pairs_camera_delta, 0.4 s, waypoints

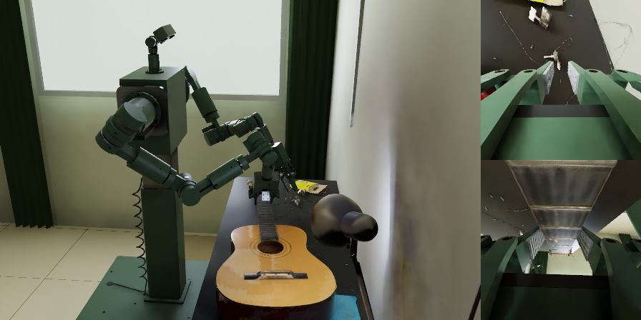R 91 166 1894, -2 50 87, -100 1 -3, 51. L 222 120 2028, 44 84 31, 70 -11 -70, 26. Camera 891, 0 -94 -34

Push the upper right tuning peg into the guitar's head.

R: position x=+0 y=+0 z=+0 rotation rx=+0.0 ry=-0.1 rz=+0.0 grip=-7 | L: position x=-6 y=+33 z=-6 rotation rx=+11.8 ry=-0.7 rz=-6.8 grip=+2
